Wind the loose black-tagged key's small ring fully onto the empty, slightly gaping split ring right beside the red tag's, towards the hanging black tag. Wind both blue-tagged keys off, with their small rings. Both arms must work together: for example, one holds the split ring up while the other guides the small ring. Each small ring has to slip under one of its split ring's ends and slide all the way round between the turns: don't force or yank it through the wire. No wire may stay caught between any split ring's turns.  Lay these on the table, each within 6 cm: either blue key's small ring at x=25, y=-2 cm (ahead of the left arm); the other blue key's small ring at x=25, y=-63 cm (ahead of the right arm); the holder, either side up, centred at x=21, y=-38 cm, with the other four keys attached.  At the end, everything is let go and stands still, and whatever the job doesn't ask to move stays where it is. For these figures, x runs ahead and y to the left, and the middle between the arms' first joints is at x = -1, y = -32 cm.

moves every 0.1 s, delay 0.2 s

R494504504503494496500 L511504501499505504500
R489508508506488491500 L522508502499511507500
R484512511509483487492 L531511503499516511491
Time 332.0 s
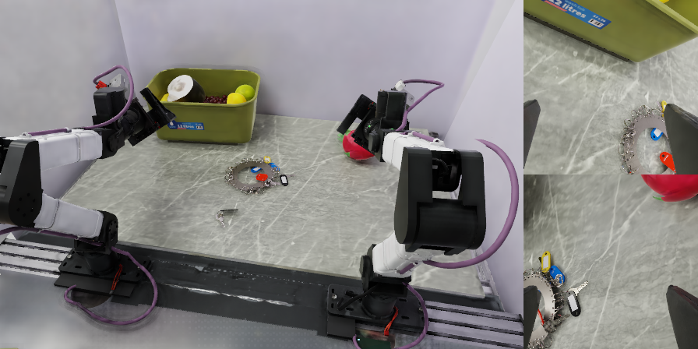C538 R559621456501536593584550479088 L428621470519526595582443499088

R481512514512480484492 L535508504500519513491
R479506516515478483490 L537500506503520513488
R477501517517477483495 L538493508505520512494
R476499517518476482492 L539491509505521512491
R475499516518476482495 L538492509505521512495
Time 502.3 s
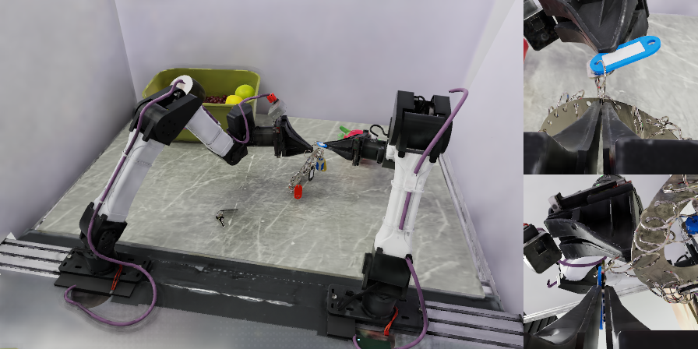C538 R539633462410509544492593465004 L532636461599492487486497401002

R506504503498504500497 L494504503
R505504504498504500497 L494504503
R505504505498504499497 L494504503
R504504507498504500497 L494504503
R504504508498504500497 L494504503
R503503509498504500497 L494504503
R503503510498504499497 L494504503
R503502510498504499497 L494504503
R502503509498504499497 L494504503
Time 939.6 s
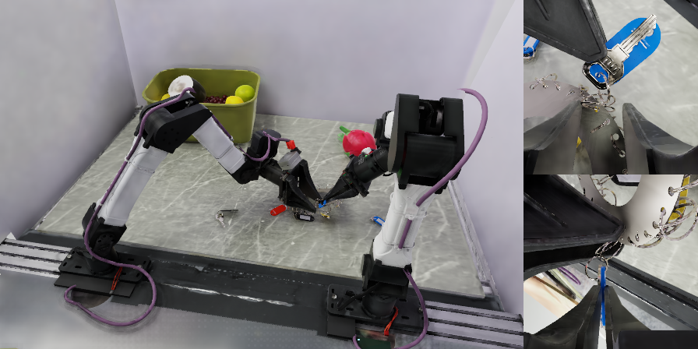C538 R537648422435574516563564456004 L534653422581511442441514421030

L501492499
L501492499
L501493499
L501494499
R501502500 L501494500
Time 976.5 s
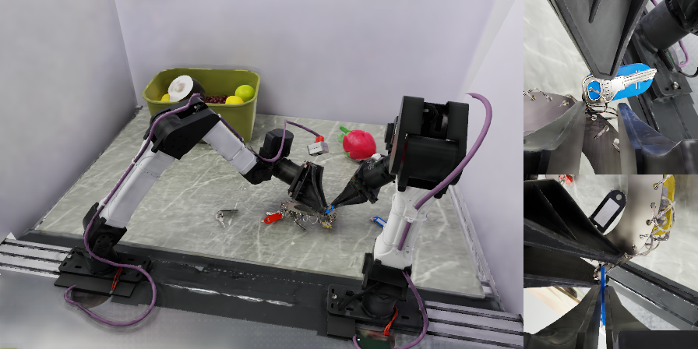C538 R541649418435574517561565455004 L538650415577509436453439436023

R499499498 L502506507501495501490
R499499498 L502506507501496501490
R499499497 L502506507500496501490
R499499497 L502506506500496501490
R499499498 L501505505500496502490
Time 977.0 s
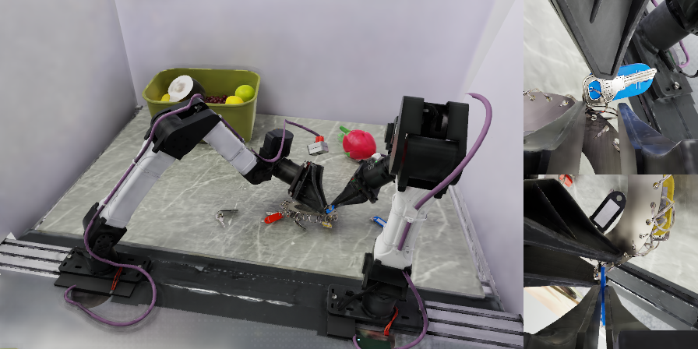C538 R541649418435574518561565455004 L538650416577509437453440435023

R498498497498501502497 L500505503
R496497497497501503497 L499503501
R496496497497501503497 L498502500
R497496499499501503497 L497501495
R497496499499501503497 L497500495
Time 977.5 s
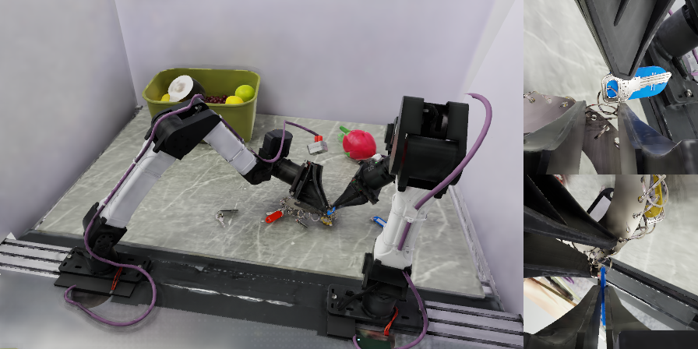C538 R542650417437575517563563454004 L539651418580510441458439432023

R497496500499501503497 L497501495
R497496500499501503497 L497501495
R497496500 L497500495
R497496501 L497500495
R498498503 L498500494
R499498503 L498500495
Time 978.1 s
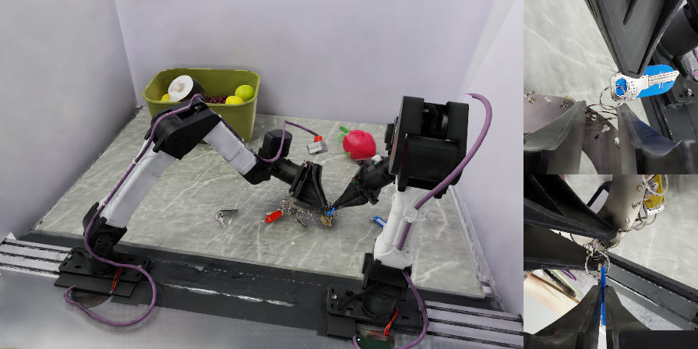C538 R541649416436575516562563453004 L539652419581510442459439432023

R499498503 L498500495
R499498503 L498500495
R499498503 L498500495
R499498503 L498500496
R499498503 L499499496
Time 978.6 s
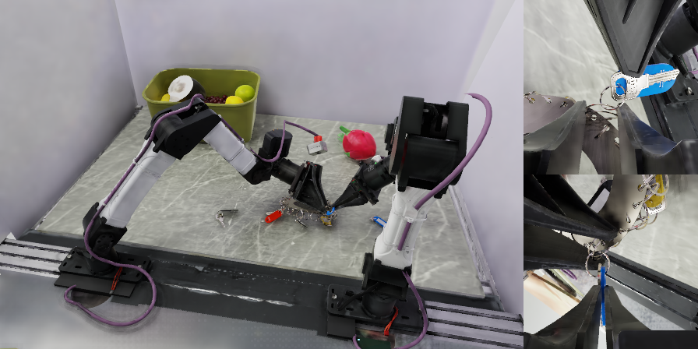C538 R541649416435575516562563453004 L539652418580510441458439433023

R500499503 L499499497
R500499503 L500499498
R500499503 L500499498
R500499503 L500499498
R500499502 L500499498
R500500502
R501500502
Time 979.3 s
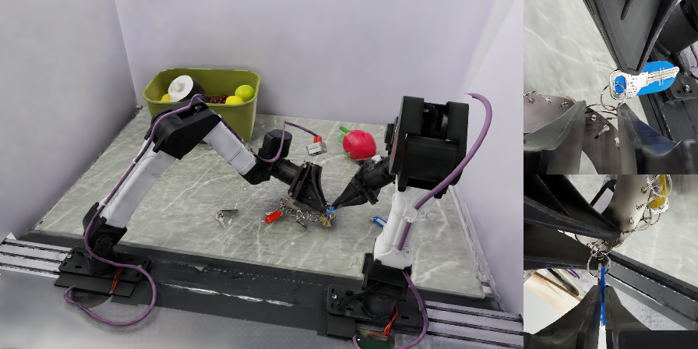C538 R541649416435574516561564453004 L538652418579510440457439433023

R501500502
R501500502
R501500502
R501500502
R501500502
R501500502
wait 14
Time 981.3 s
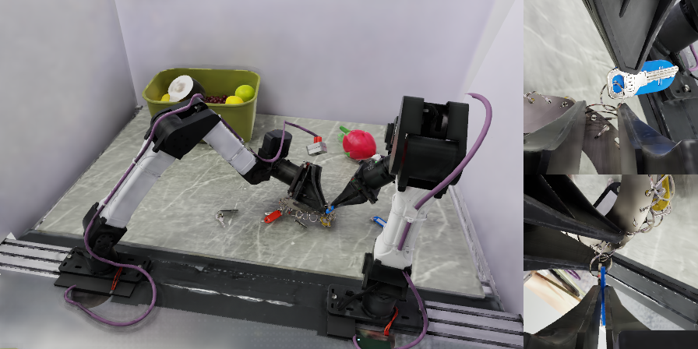C538 R541648417434574517560565453004 L538652418580510440458439433023

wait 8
R500501500 L500499500501500499508
R501501501
L500499500500500499514
hold
L500499500500501499496
L499499498501502499488
R501502499 L499499498501502499491
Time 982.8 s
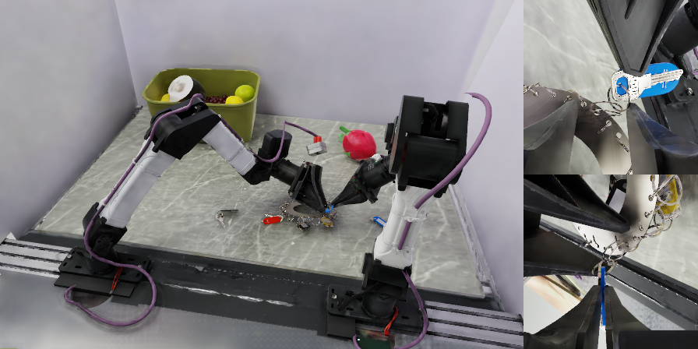C538 R541648418434573517560565453004 L539652418581511442459438433035

R500501498
R500501498
R500501498
R500501498
R500501498
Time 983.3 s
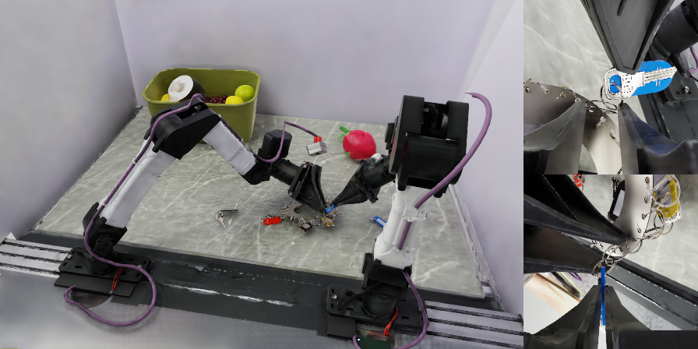C538 R541648418434573518560565454004 L538652418580510441459438433024

R500501498
R500501498
R500501498
R500501498 L500499500504501497504
R499501498 L500499499508501494500
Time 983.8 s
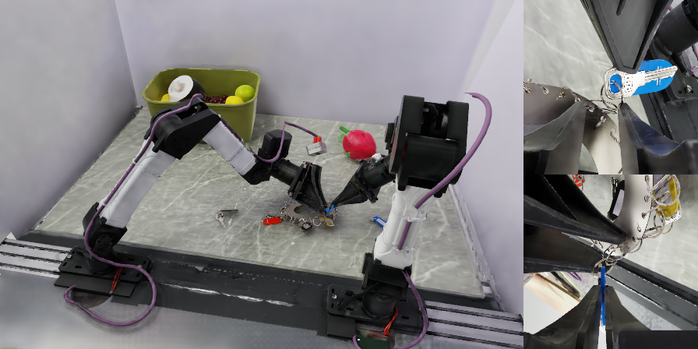C538 R541648418434573517560565454004 L538652418580510441458439433024

R499501498 L500499498512501491506
R499501498 L499498497514501489500
L498498497517502488500
R500501500 L499497497518502486500
R500501501502499499497 L500496497520502485500
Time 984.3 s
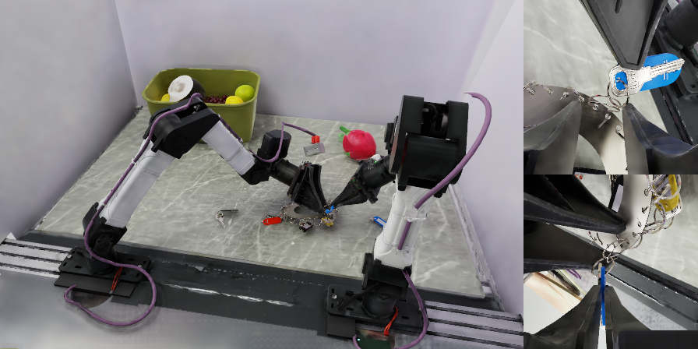C538 R541648417434574516560564453004 L538653418580511441454449427030

R500501502 L500495497520502484500
R500501502 L501494498521502484500
R500501503 L501493498521503483500
R500501503503499499497 L501493498521503483500
R500501503503499499497 L501494498521503483500
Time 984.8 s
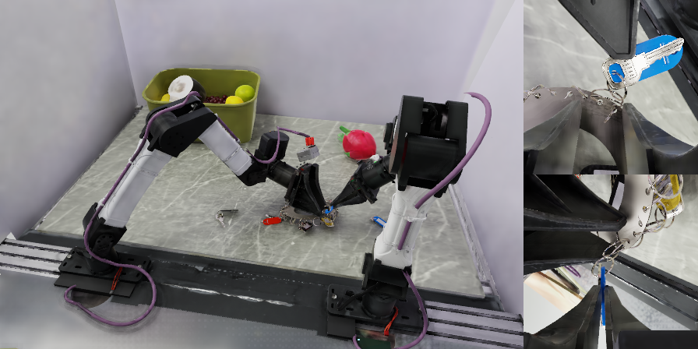C538 R540648417434574515561564453004 L537653418581512442447473420030

R500501502503499499497 L501495498521502483500
R500500502 L501495498521502483500
L500496498521502483500
R499499501502498499497 L501496498521502484500
R499500501 L501497498515502488500
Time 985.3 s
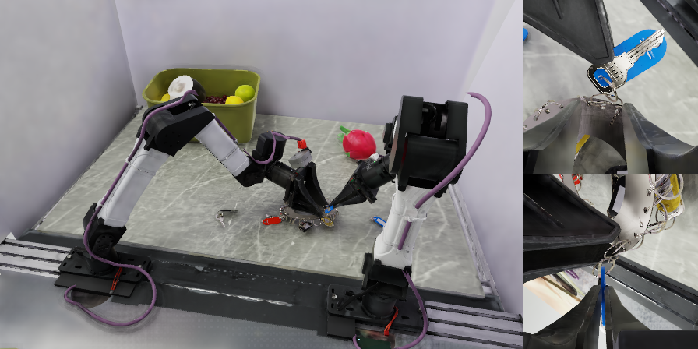C538 R540649417434574516561565454004 L537653418581512443442502419031

L501498498510501492500
L501498498505501495500
L500498497503501497500
L500498497
L500498497
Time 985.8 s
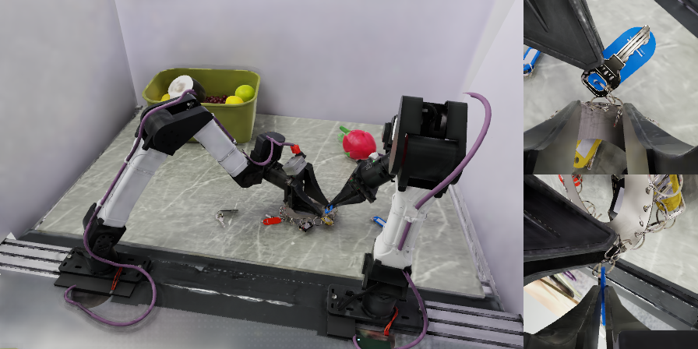C538 R540649418435574517562565456004 L537652418581512443441519421031

L500498497
L500498497
L500498498
L500498498
hold
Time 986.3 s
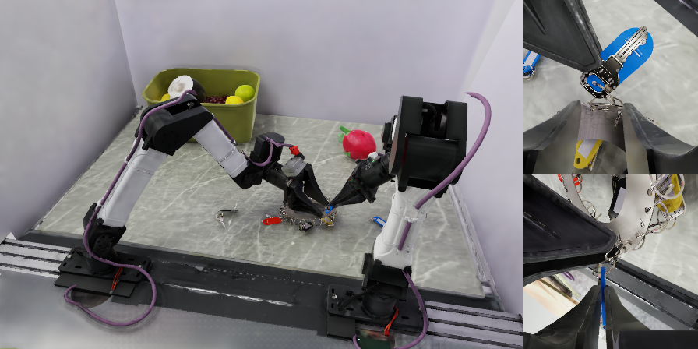C538 R540649418435574516563565457004 L537652417581511442441521422031

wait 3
L501499500497499501500
L502499499494498502500
L502499498492498504500
L502500497490497504500
L502501498492498503500
L501502500494498502500
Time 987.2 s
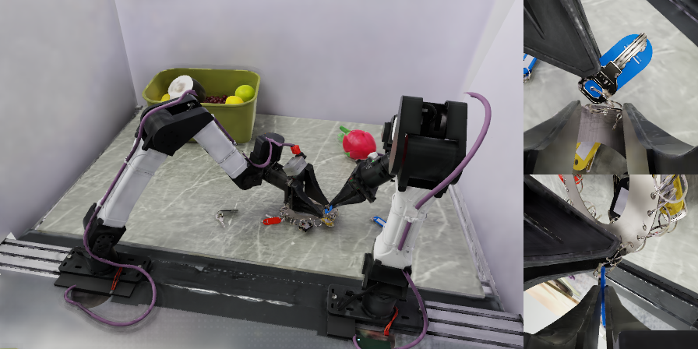C538 R540649418435574516563565456004 L537652416582511443442517420031

L500504501496499502500
L499506501497500502500
L499507501498500502500
L499507501498500502500
L499507501
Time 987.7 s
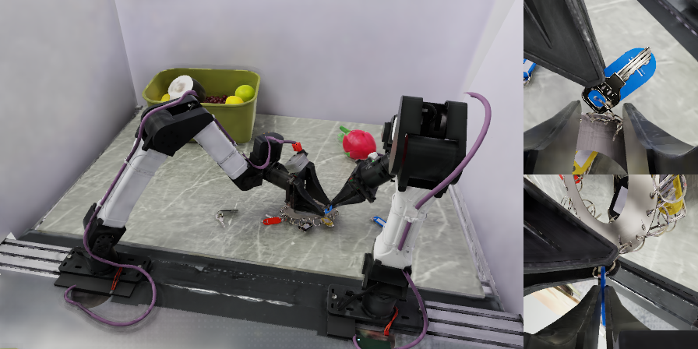C538 R540649417435574516563565456004 L538650416582509444443514419031

L499507501
L499507501
L500507500
L500507499
L500506499
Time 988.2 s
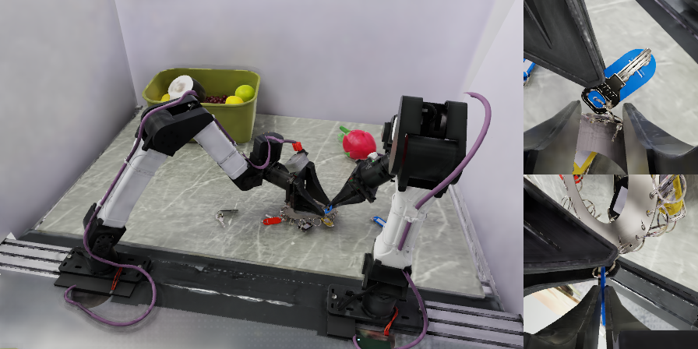C538 R540649417435574516563565456004 L538650416582509444443513419031

L500503500
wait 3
L499499499501502499500
L499499498502504499500
L499499498502504499494
L499499498501504499494
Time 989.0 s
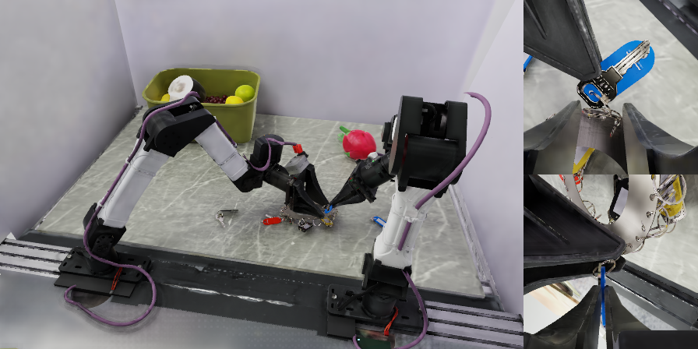C538 R540649418435574516563565457004 L538652416582509444443512419031

L500499499501503499495
hold
hold
hold
hold
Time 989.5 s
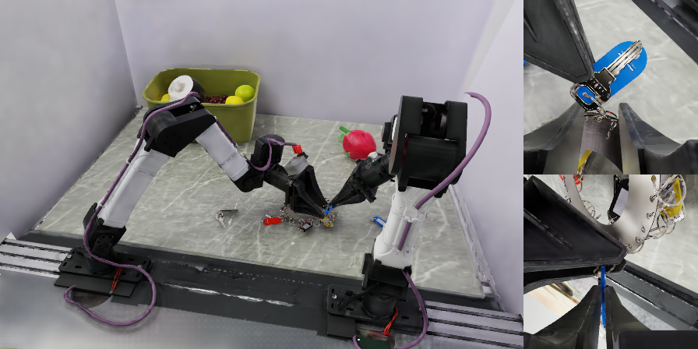C538 R540649418435574516563565457004 L538652415580509441441513421025

hold
hold
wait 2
L500500500500500500494
L500500500500500500494
L500500500500500500495
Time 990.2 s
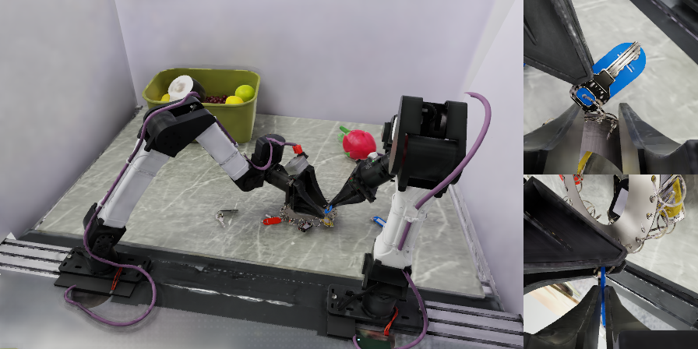C538 R540649418435574516563565456004 L538652415580509441440513421025

L500500500500500500495
L500500500500500500495
L500500500500500500504
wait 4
L500500500500500500490
hold
hold
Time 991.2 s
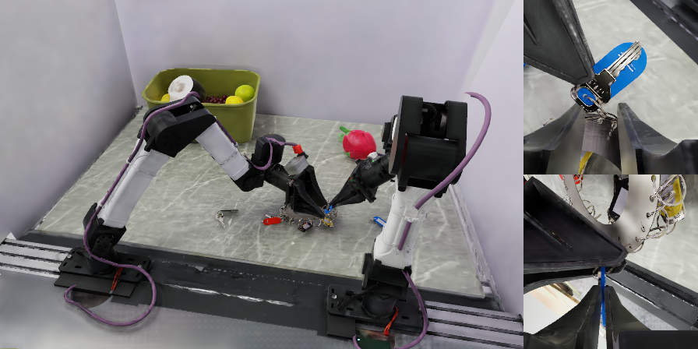C538 R540649418435574516563565456004 L538652415580509441440513421023

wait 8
R501500499 L500500500495500504490
R501500499499500500497 L500500501490499508490
R501500498498499501497 L501500501486499511490
R501500498 L501500501483498513490
R501500497498498501497 L501500501482498514490
R500500495497497501497 L500500501481498514490
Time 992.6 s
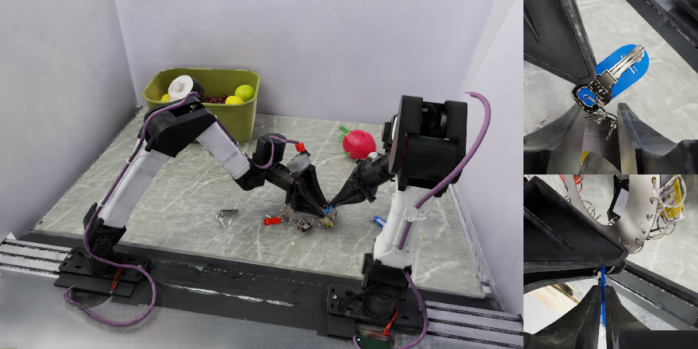C538 R540649418435574516563565456004 L538652415579509440439505421023

R500500495497497501497 L500500501481498514490
R500500494497498501497 L500500502481498515490
R500500493497498501497 L500500502480498515490
R500499493496498501497 L500500503480498515490
R500499494495498501497 L500500503480497515490
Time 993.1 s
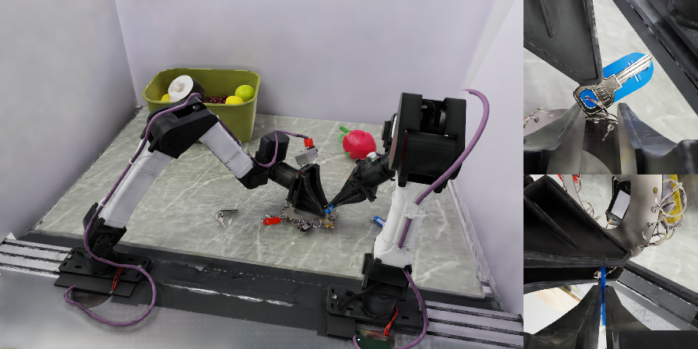C538 R540649418434574513563564457004 L539652415579509439441480421023

R500499493495498501497 L500500503481497515490
R500499493495498501497 L500500504481497515490
R500499493496498500497 L500501504480497515490
R500499494495498500497 L500501505480496515490
R500499494495499501497 L500501505480496516490
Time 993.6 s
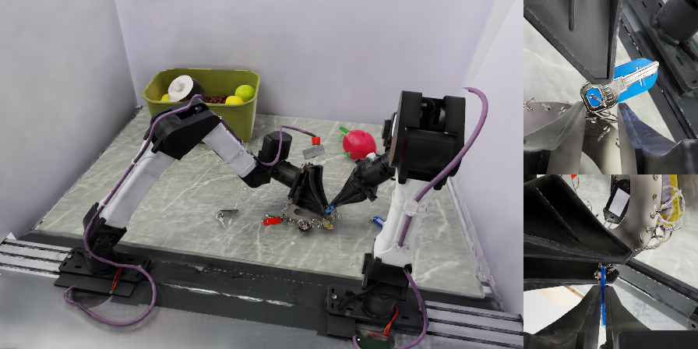C538 R540649418433574510564564456004 L539651415578508437447456428023

R499499495496499501497 L500501505486496511490
R499500496 L500501506491497508490
R499500497 L500501506495497505490
R500500499 L501502507497497503490
L501502507498497502490
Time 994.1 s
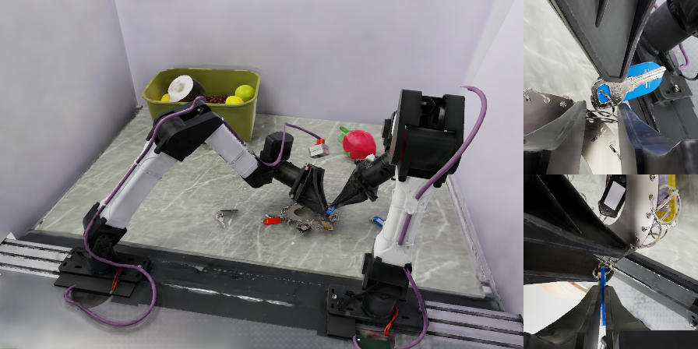C538 R541649416433574506564562455004 L539651414577508437454438437023

L501502507498497502490
L501501507499497501490
R500501502 L501501506499497501490
R500501502 L501501505
R500501502 L501500504
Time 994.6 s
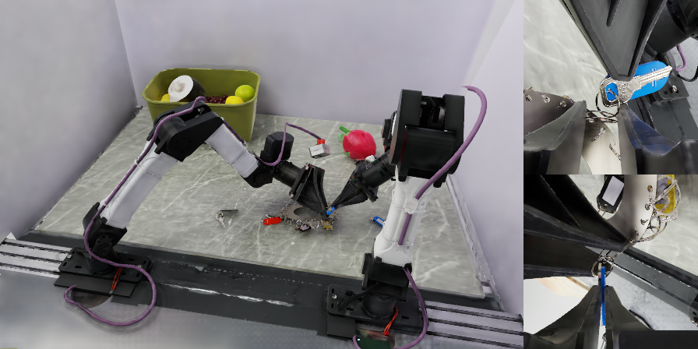C538 R540649416433574505564562454004 L539651415577508437456436438023

R501501502 L500500503
L500500502
L500501502
L500501501
L500500500
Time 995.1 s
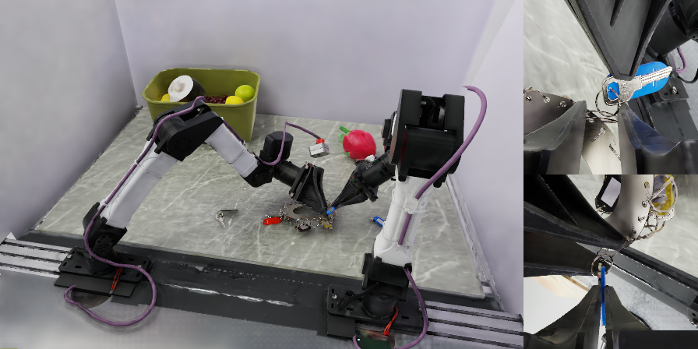C538 R540649416433574506564562455004 L539651416578508438457435438023

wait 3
R500499501 L500500499501500499508
R499498501
R499499501 L500500499500500500514
L500501498
L499501498500501500496
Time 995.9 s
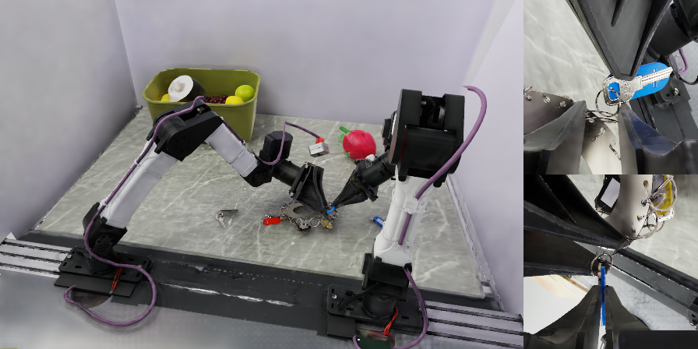C538 R541649416433574506564562455004 L539651416578508439457435437025

L499501497500501500488
L498501496500502500491
R499498499 L499501497
L499501497
L499501497
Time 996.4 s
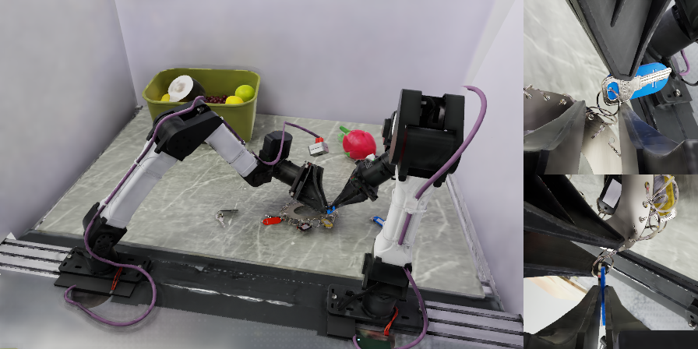C538 R541649417433574506564562455004 L539651417579508439458435437024

R499498499 L500501498
R499498499 L500501498
L500501498
L500501498
hold
R499499500 L499501498504501497505
L499500498509501494505
R498499500 L498500499512501491505
R498500501 L498499499515501489500
R498500502 L498498499516500488500
R498500502502501500497 L498496499518500487500
R498500502 L498495500518500487500
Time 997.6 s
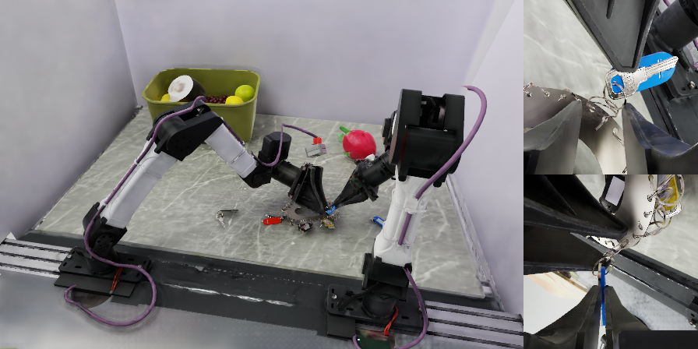C538 R541649416433574506564562455004 L539653417579508439452446431030

R498500502 L499494499519501486500
R498500502504501500497 L500493499519501486500
R498500503504501500497 L500492498520501486500
R498500502505500500497 L500490497520501485500
R498499503505500500497 L500489497520501485500
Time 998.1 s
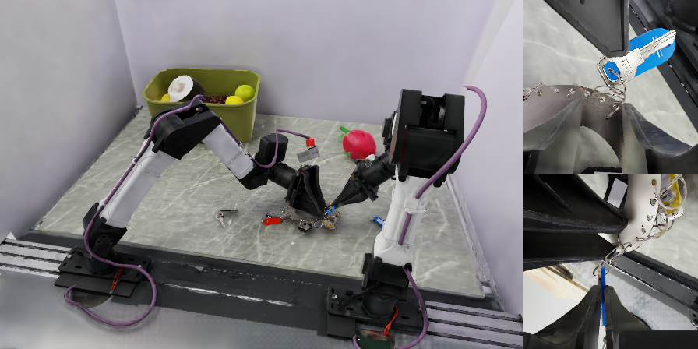C538 R541649417433574507564562454004 L537654417579509439444470423030

R498499502504500500497 L501488496520501485500
R498499502503500500497 L501489497520501484500
R498499502 L501489497520501484500
R498499502502500501497 L501490497521501484500
L501490497515501489500
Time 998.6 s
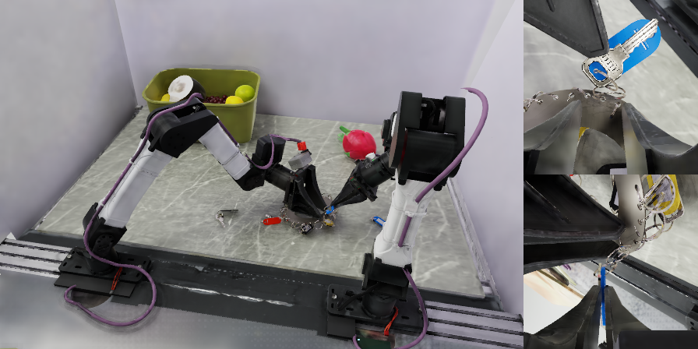C538 R540649417434574510565563457004 L537654417580509440440497420030

L502490496510500493500
L502490497505500496500
L501490497503500498500
L501490497
L501491496
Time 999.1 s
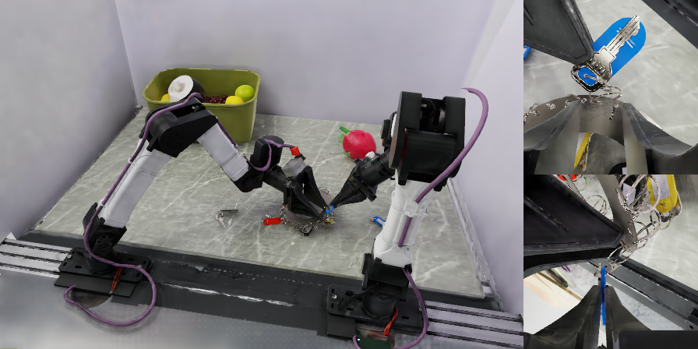C538 R540649418434574511565564458004 L537654416580509440440515422030

L501491496
L501493497
R501502498 L501495499
R502503498 L500498501
R502503498
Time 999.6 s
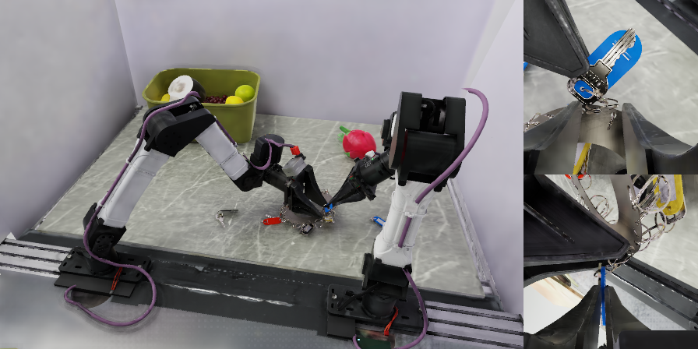C538 R540648418433573512563565458004 L537652415580509440440517422030

R502502499
R502502499
R502502499
R502502499
R502502499
R502502499
R502502499
R502502499
R502502499
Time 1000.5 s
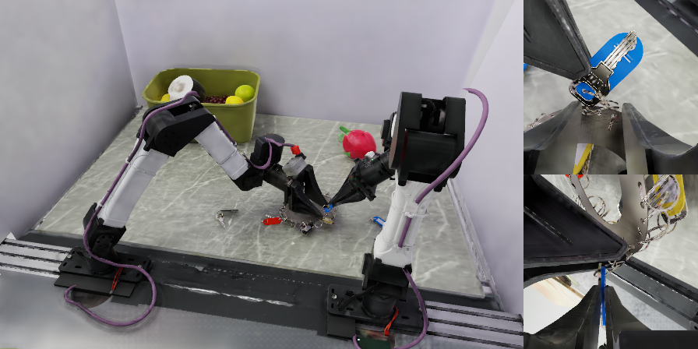C538 R539648418433573512563565458004 L537652415580509440440517422030

R501501499
hold
hold
hold
hold
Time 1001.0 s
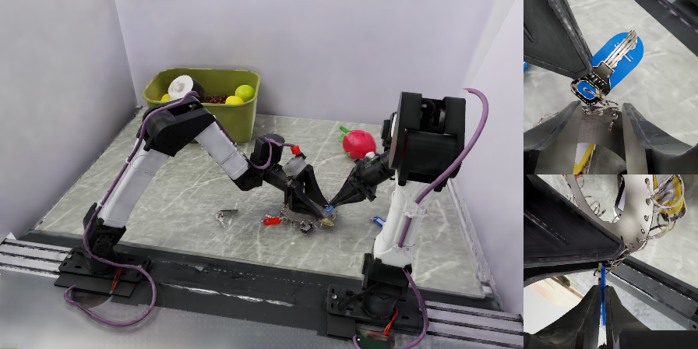C538 R540648417433574511564564457004 L537652415580509440440517422030

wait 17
L500499500504496497500
L500500500508492494500
L499500500508493494496
L499500499506495496500
L500500499504498497500
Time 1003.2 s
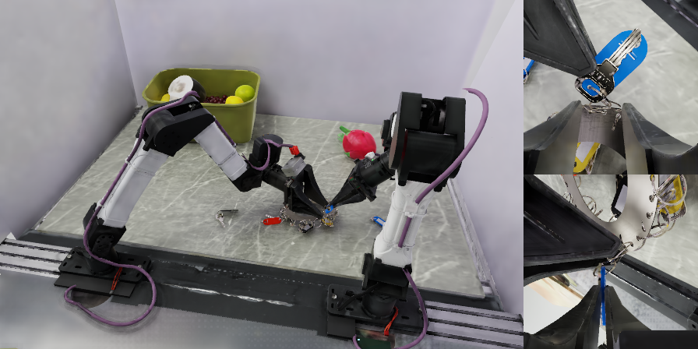C538 R540649417433574511564564458004 L537652416583509445444520420029

L501500499504498498500
L500500499504498498500
L500500499503498498500
L500500499503499499500
hold
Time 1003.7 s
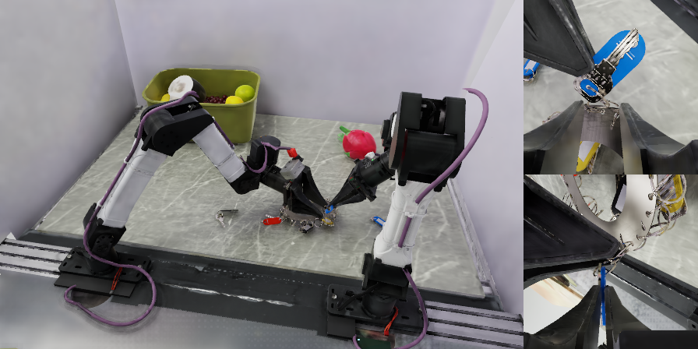C538 R540649417433574511564564458004 L537652416584509446446523419027

hold
hold
hold
hold
hold
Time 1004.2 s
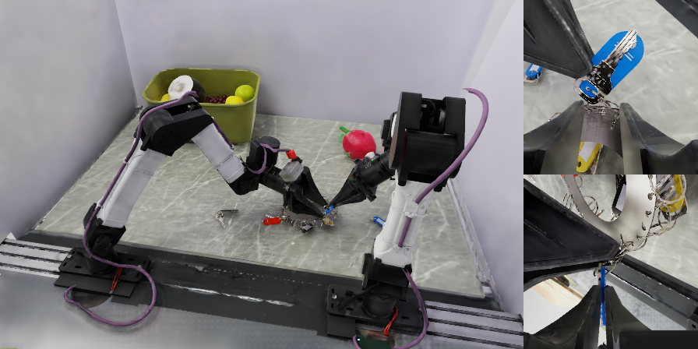C538 R540649417433574511564564458004 L537652415584509447446526420027

hold
hold
hold
hold
hold
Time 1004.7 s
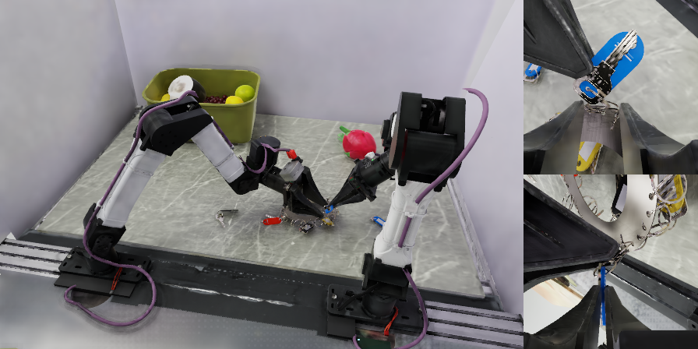C538 R540649417433574511564564458004 L537652415584510447446526420027

hold
L500501499
L501502498
L501502499
L501501499
L501501498
L501501499
L501502499
L500501499499500500495
L500501499499500500495
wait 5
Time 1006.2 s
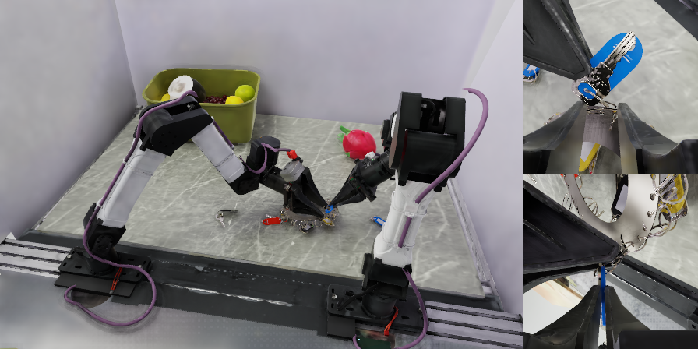C538 R540649417433574511564564458004 L537652415584510447446525419024

hold
hold
hold
hold
L501502500501500499494
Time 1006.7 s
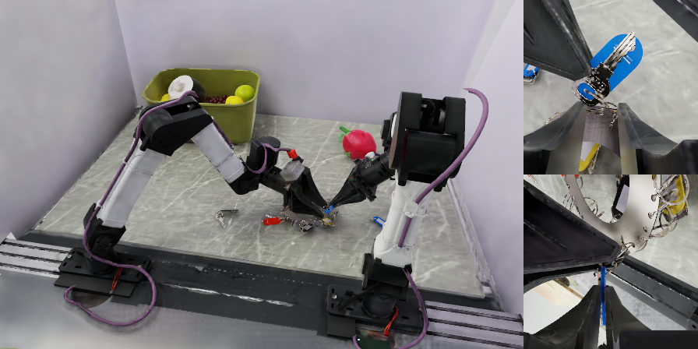C538 R540648417433574511564564458004 L537652415584510447446524419024

L501502500501500499494
L501502500501500499495
L500502500500500500505
L500502501
L500502500500500500490
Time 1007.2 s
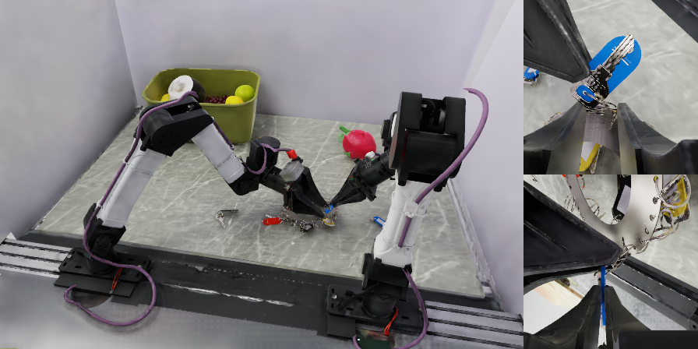C538 R540648418433574511564564458004 L537651415584509447446525419023

L500502500
L500502500
hold
hold
hold
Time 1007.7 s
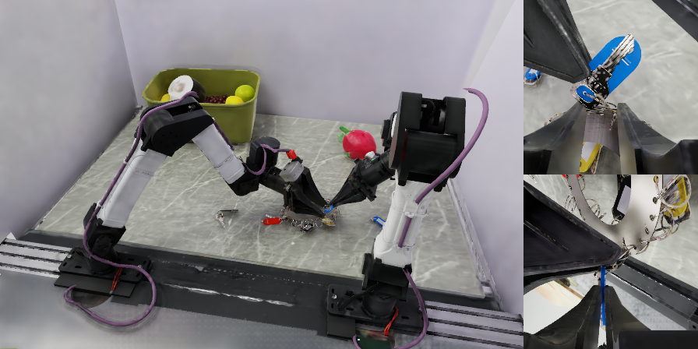C538 R540648418433574511564564458004 L537651415584509447447526420023

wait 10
R501502497501500501497
R501503494502499502497
R501504491503498503497
R500504488504497505497
R500505487506496505497
R499505488508494505497 L499499502
R498506488509493504497 L499498503
R498506488511492504497 L500498502
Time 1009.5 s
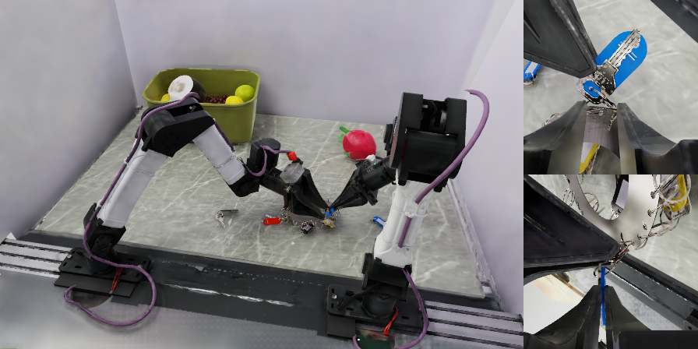C538 R540650415430570512562568461004 L537652414584509446446525420023

R498505490509494503497 L500497502
R499505491510492503497 L501496501
R499506493511490503497 L501495502
R500507493513488504497 L501495502
R500509492513487505497 L501495502
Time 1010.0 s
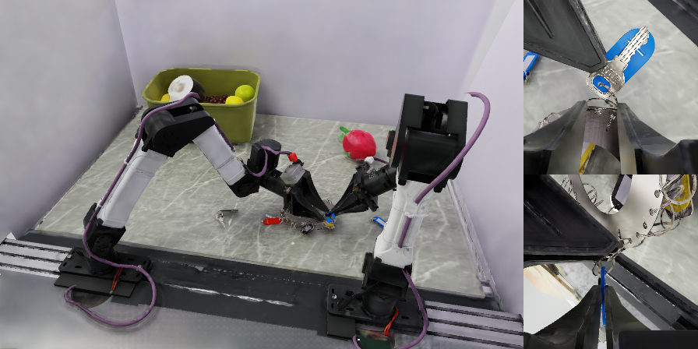C538 R540651413426566513561574471004 L537653413583510446445524420023

R500509492509490504497 L501495502
R500508492505493502497 L501495502
R500507493503495500497 L502494502
R500507493501497500497 L502495502
R500507493 L502495502
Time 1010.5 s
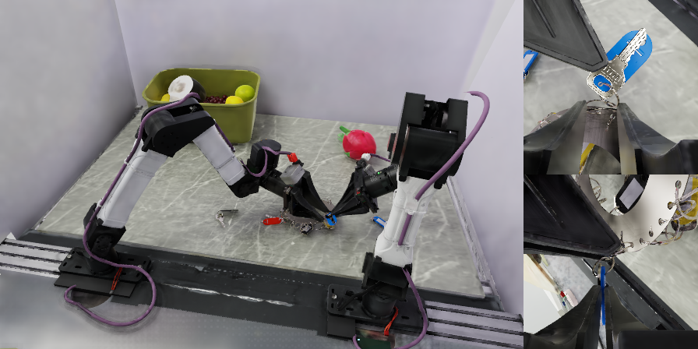C538 R540651413422561514559579487004 L537653413583510446445523420023

R500507493 L502495502
R500506494 L501495502
R500505495 L501495502
R500504496 L502494502
R500503497 L502494502
